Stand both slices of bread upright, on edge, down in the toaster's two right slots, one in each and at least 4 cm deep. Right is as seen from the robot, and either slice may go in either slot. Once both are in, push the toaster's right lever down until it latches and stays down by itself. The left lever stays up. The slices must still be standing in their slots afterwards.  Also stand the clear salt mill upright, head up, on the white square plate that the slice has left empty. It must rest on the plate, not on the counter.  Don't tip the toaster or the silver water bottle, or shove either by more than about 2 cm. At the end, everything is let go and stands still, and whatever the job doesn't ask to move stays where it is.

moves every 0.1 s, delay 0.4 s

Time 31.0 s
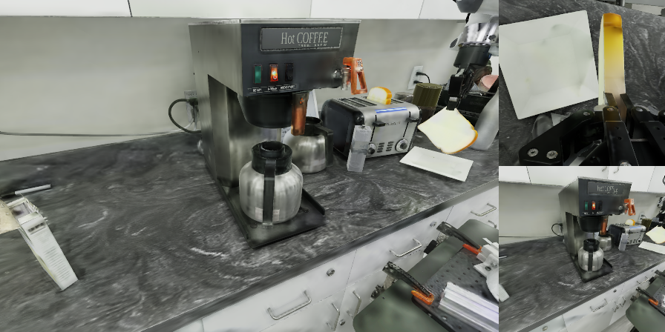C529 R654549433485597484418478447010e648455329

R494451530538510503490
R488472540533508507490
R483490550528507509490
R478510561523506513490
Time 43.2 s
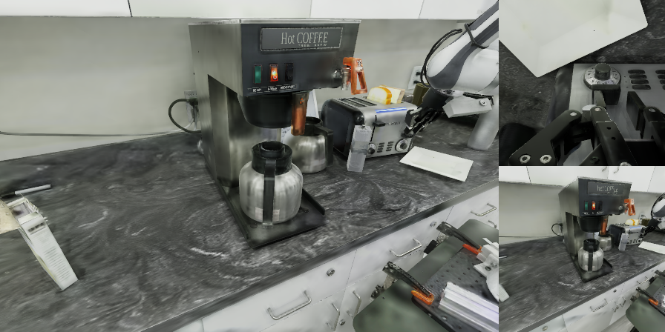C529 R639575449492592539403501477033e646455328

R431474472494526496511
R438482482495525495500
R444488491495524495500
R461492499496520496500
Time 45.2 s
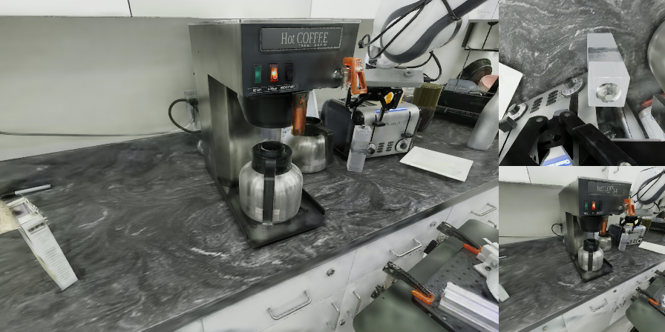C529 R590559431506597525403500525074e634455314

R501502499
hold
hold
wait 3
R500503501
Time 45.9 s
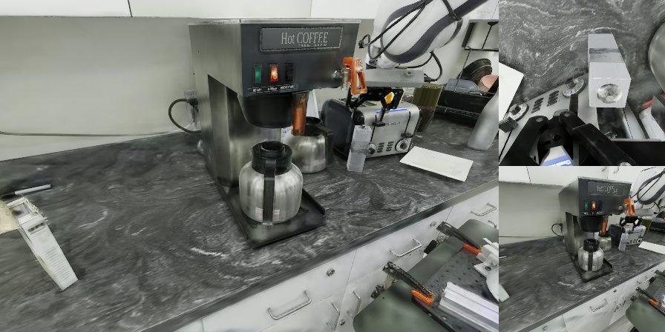C529 R590560431507597524403500525074e634455314

R500507502
R500516505
R500523508501501501500
R500531511501501501492
R499536513501501501492
R497534513501501501492
R496531512
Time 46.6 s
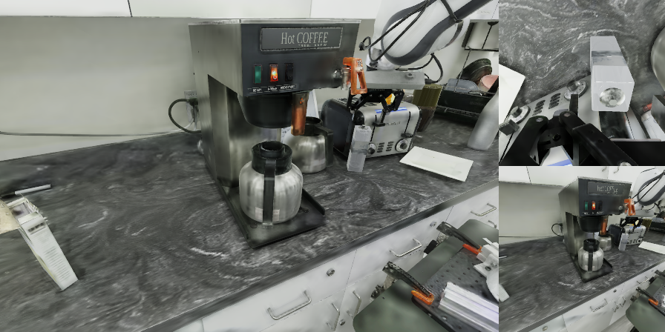C529 R591561430507597524403501525074e634455315

R494523510
R494516508
R494510507
R494506506
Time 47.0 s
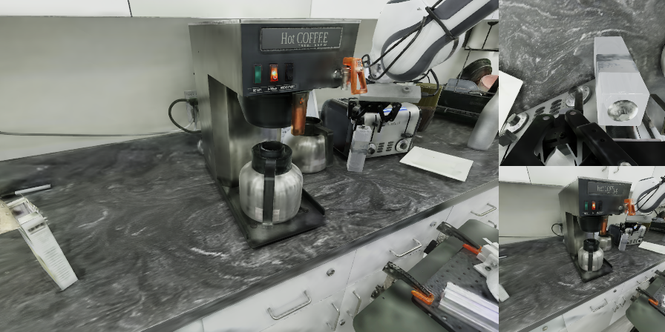C529 R592569432508597525404501526064e633455320

R494504506501500501460
R494503505501500501460
R494503505501500501460
R496504505500500501460
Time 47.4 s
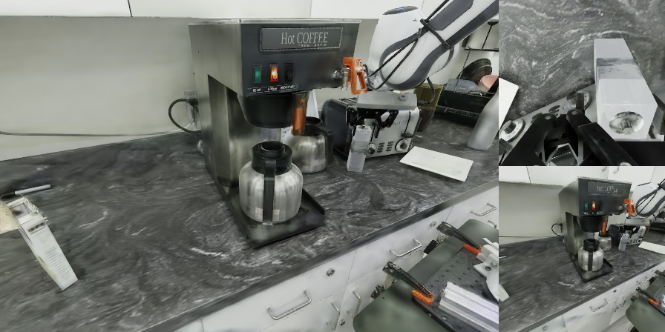C529 R592574433508597524404501527063e632455324

R496504504500500501460
R497504504500500501460
R497504503499500501460
R497504502
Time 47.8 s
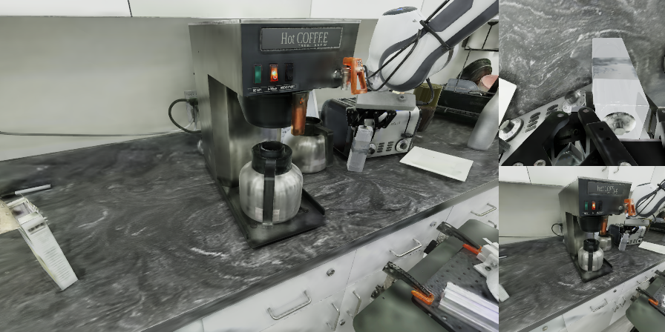C529 R592574434507596525404501527047e632455324

R497504501
R498504500
R499504499
R500504498
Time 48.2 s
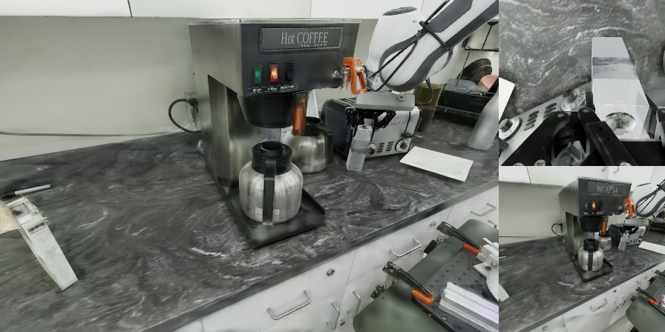C529 R591574434507596526404500527047e632455325

R500504497
R500504497
R500504497
R500504497
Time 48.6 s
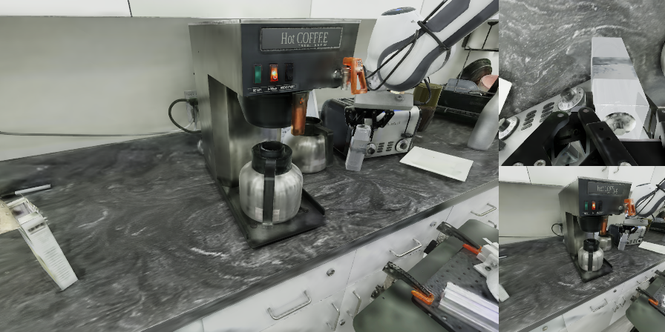C529 R591574435507596526404499527047e632455325

R500504497
R500504497
R500504497
R500503497
R500504497
R500504497
R500503497
R500503497
R500500496
R501496494
R504487489
R507479485
R518469477497499499490
R531460470496498499490
R549455467495497498490
R562456465495496499490
R571461470496496500490
R574467475497496501490
R575475484500497501490
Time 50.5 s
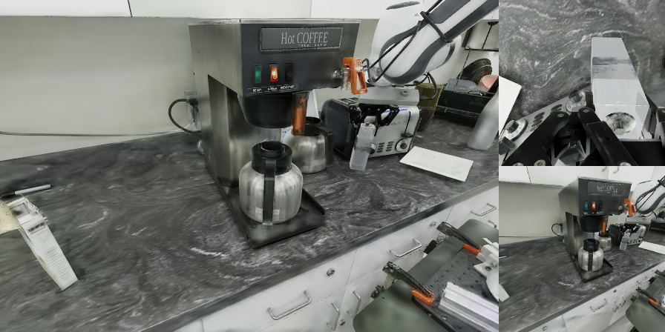C529 R595570432507597521404501527047e633455321

R575481493
R575488501503498502490
R575494507504498501490
R574499514505498501490
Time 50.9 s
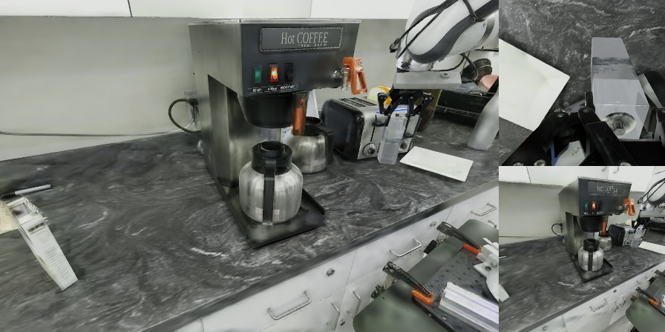C529 R615563429509598517404504526047e637455310

R572504518506498501490
R563507520506498501490
R556507520505498500490
R541504516504498500490
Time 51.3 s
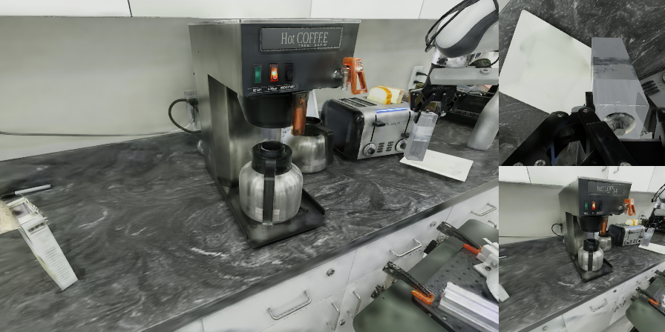C529 R638561431508598518404502527047e639455308

R529499513503498500490
R516493510503497500490
R508489507503497500490
R504487505502497500490
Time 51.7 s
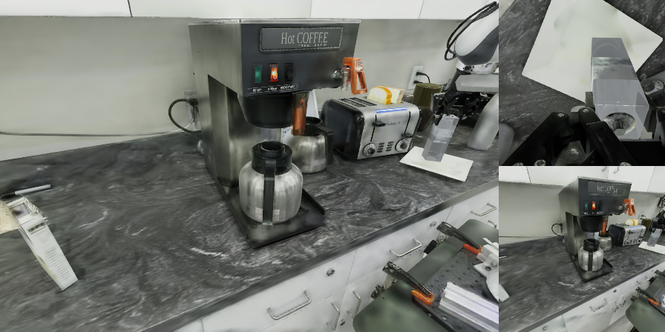C529 R658566435507597522404500529047e641455313

R502486503502497500490
R502486502502497500490
R502487501502497500490
R501488500
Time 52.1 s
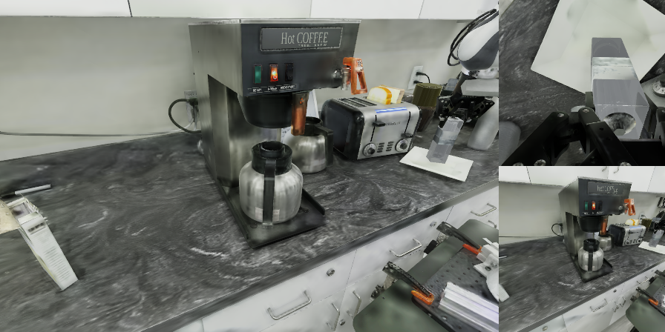C529 R663568438507597523404500529047e642454318

R499490498
R497493497
R496496496
R496499495
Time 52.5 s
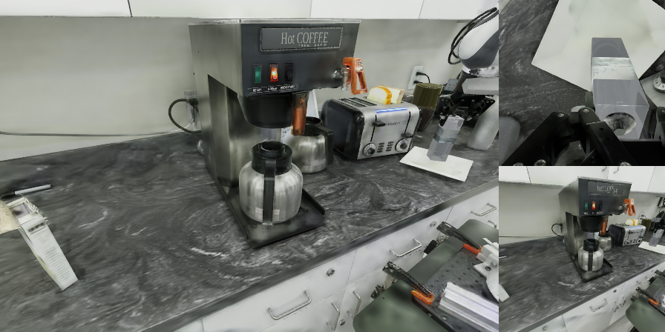C529 R664567439507597524404501527047e642454318

R497502495
R498503496
R499503497
R499502498
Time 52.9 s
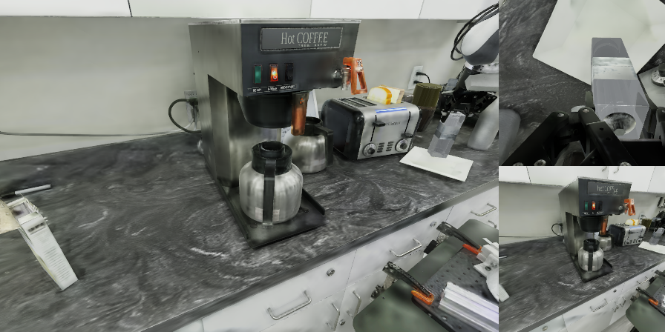C529 R664564440507596526403500526047e642454316

hold
hold
hold
hold
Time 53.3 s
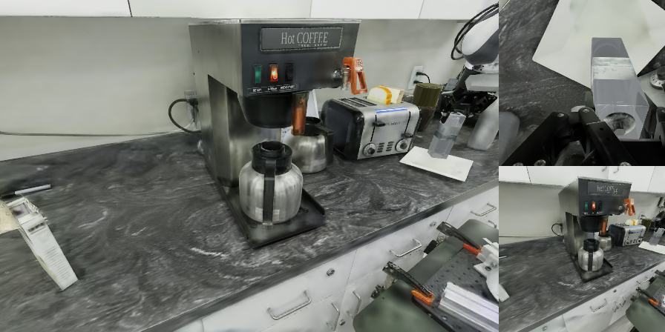C529 R664565438507597525403500526047e642454316

R500503500
R500507499
R501513499
R501518499
R502518502
R502517504
R503514507
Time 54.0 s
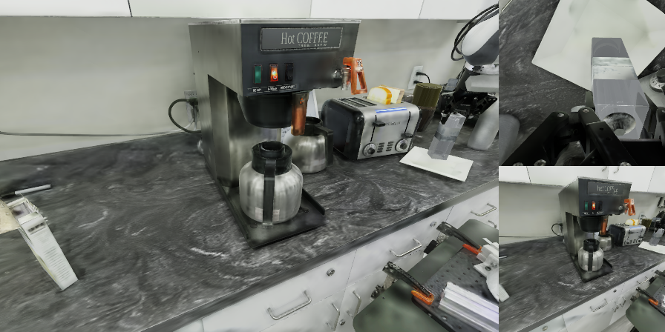C529 R664566438506597524403500526047e642454316

R503512508
R503509509
R503507508
R503505508502501499527
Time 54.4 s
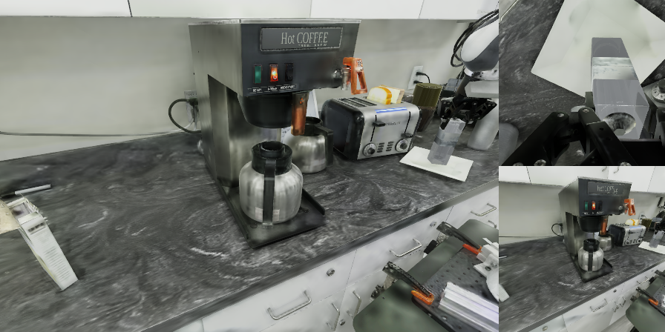C529 R663569436506597523403500526047e643454316

R503505508502501499527
R503505508502501499527
R503505508502501499520
R503506506501501500512
